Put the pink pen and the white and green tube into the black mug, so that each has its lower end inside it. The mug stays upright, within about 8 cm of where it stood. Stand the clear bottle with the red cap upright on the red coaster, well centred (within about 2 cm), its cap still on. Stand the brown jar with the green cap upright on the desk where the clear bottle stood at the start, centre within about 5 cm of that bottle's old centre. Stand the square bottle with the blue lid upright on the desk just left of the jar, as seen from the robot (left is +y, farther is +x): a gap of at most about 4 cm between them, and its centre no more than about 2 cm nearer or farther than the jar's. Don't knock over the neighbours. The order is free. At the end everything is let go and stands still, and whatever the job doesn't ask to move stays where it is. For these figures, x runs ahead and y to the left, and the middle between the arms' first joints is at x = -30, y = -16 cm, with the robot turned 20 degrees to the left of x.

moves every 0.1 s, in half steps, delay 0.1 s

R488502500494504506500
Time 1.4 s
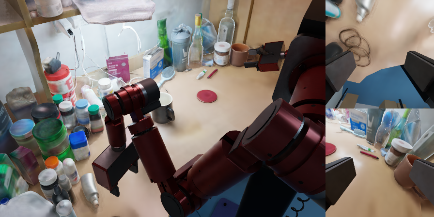C541 R600669531422540548541473587078e711634461 L469666359500600501552499585077e506644332

R477502501489506509500
R446504502476514518500e457544511
R422508501465522523500
R401510506447534511490
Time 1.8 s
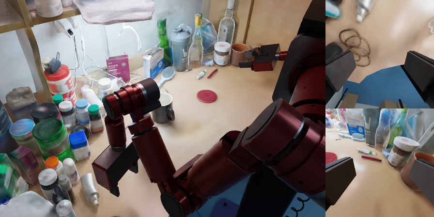C541 R590671532423540550552493585078e699642463 L469666359500600501552499585077e506644332

R386512508430544499490
R383502505425552487491e235592538
R392496507425560477494e186544537
R403494506425568470493e187490553
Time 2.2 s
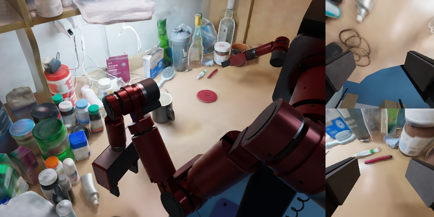C541 R574679534451574546582521553064e660654471 L469666359500600501552499585077e506644332

R409488507430572467494e220444577
R427484512445572471493
R451492516454576470494
R471496514466574482493
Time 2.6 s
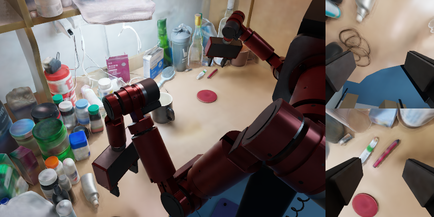C541 R561680535495598521599508490055e615646484 L469666359500600501552499585077e506644332

R484494515479570490495
R498500511485556495500
R499498510491544501500e488486529
R502500506496530501500e500498522
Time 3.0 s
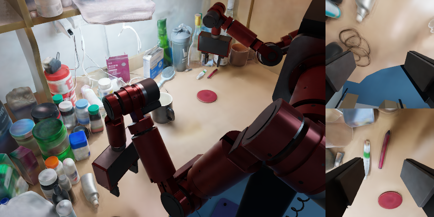C541 R560680537505600508585500448051e603637492 L469666359500600501552499585077e506644332

R504500507498518501500
R502500503498510501500
hold
hold
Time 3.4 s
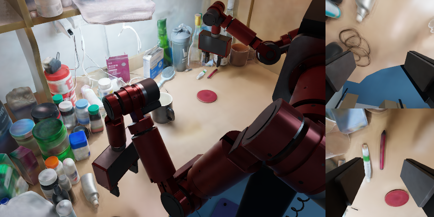C541 R560680538505600507581500441051e603637494 L469666359500600501552499585077e506644332

hold
hold
R498510497500500500491
R496522493500500500491
R492546484500500500484
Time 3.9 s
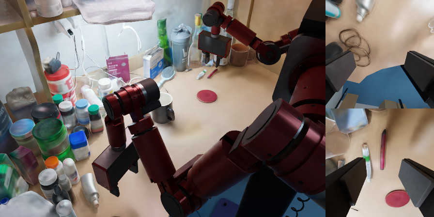C541 R560682537505600507580500441044e604638493 L469666359500600501552499585077e506644332

R488564479500500500486
R493562483499500498490
R498552489499500498493
R499536496
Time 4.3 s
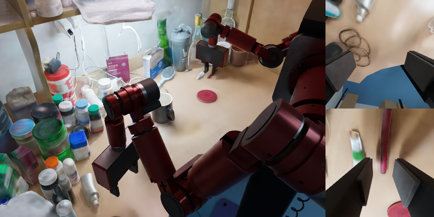C541 R558694534505600507580500441026e606640491 L469666359500600501552499585077e506644332

R502524499e513510508
R502512499500500500481e511508509
R504504502502500499482
R501500502500502500495
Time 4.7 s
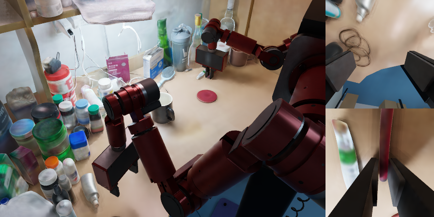C541 R558697534505600507580500441010e608641492 L469666359500600501552499585077e506644332

hold
hold
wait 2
R498486497500500500495
R497472492498500501507
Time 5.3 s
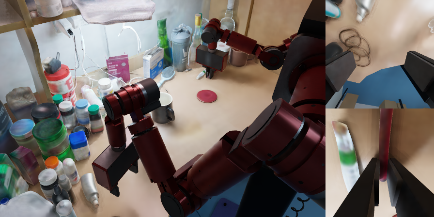C541 R558696534506600506580499440009e607641492 L469666359500600501552499585077e506644332

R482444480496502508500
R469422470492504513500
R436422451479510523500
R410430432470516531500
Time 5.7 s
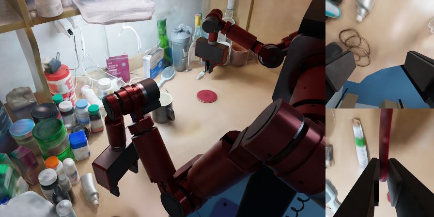C541 R551682527496600498577502436010e603637490 L469666359500600501552499585077e506644332

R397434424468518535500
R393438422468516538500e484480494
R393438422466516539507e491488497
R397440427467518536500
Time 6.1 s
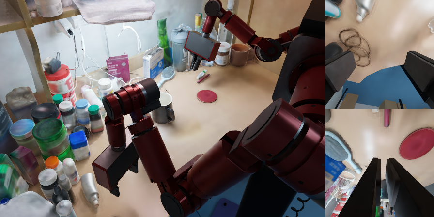C541 R528669511467591476567505426006e599632488 L469666359500600501552499585077e506644332

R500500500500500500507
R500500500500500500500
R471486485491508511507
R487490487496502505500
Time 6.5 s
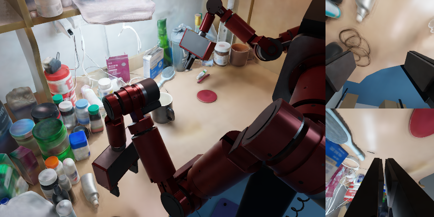C541 R522666507459587472563505423003e598632487 L469666359500600501552499585077e506644332

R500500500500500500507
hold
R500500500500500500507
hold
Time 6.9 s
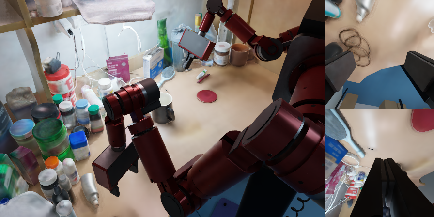C541 R522666507459587472563505423000e598631487 L469666359500600501552499585077e506644332

R500500500500500500507
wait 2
R512500507506496494514
R523502513509492489510
R544508534518484481521
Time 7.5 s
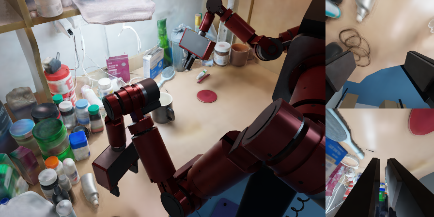C541 R525666508464590474566504425012e598631489 L469666359500600501552499585077e506644332

R562514550526478471519e505498547
R567530566531476467521e509502554
R572548580535476465514
R555550565526482474506
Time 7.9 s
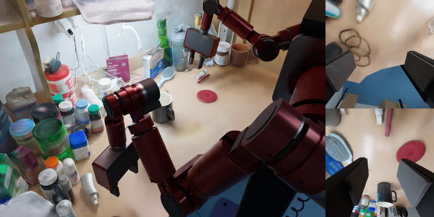C541 R539672521490599491579503439045e599631496 L469666359500600501552499585077e506644332

R537546552518488481500
R523532535511492488500
R513520520506494491500
R506510508
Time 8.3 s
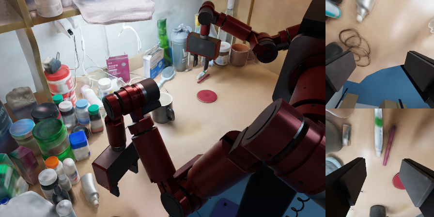C541 R544680528500600499583499445046e600632499 L469666359500600501552499585077e506644332

R502502503
hold
hold
R498510494
R497522488503500498500
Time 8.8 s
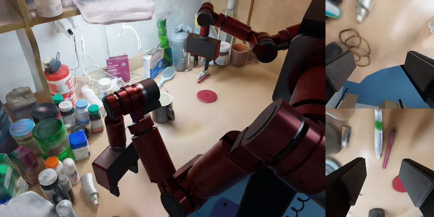C541 R544680529501600500584499445046e600632499 L469666359500600501552499585077e506644332

R494544473508502494487
R494562461510502493487
R497560466507500496491
R497554478504500495494
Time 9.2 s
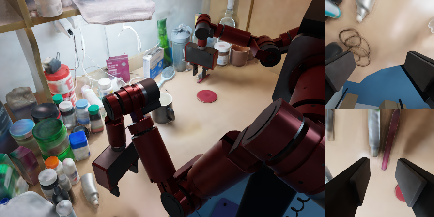C541 R543691523504600506583500444032e601634495 L469666359500600501552499585077e506644332

R501538490
R503522498
R503512501500500500477
R500504500500500500477
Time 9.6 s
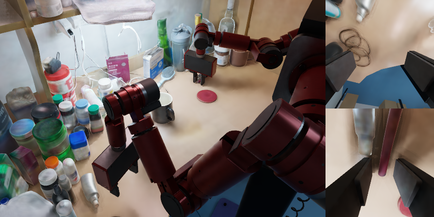C541 R543697522505600507583499444015e602634494 L469666359500600501552499585077e506644332

R500500500500500500492
Re504502509
Re504502509
R501500504
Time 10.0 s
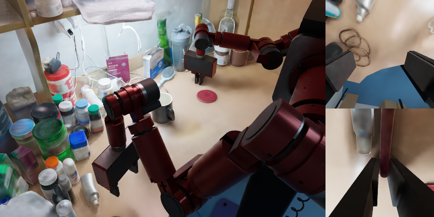C541 R543697522505600507583499444012e602635494 L469666359500600501552499585077e506644332

hold
hold
hold
hold
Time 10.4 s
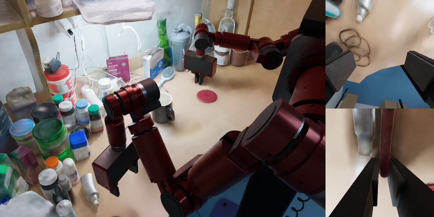C541 R543697522505600507583499444012e602635495 L469666359500600501552499585077e506644332

hold
hold
R500500500500500500506
hold
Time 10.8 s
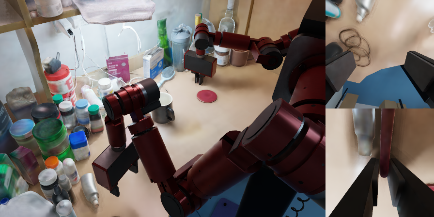C541 R543697522505600507583499444012e602634495 L469666359500600501552499585077e506644332

hold
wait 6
R499486496
R498472494499502503500
R483444482494504509500
